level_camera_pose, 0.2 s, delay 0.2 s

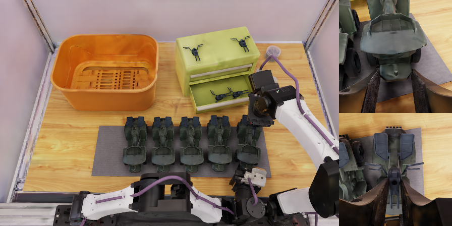R 274 834 459, 9 91 41, 98 -2 -18, 16. L 249 932 333, 28 8 96, 96 2 -28, 43. Camera 969, -1 86 51, 100 1 0
R568708365509591541598498482016 L562733333528508596596502472043

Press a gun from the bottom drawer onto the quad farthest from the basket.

R569709365510591541598498482000 L562733333528508596596502472029
